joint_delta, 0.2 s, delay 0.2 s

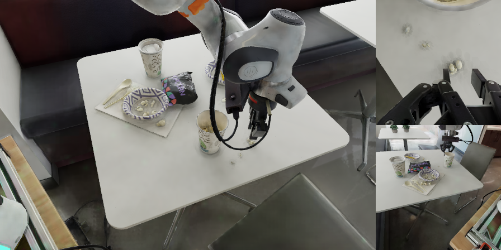R joints -2 44 -17 -95 17 137 17, 649 -200 56, -1 0 -100, 71 71 -1, 35. Camera 185 -433 637, 44 49 -75, 75 -66 0

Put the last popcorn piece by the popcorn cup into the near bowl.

R487500510500499509501499
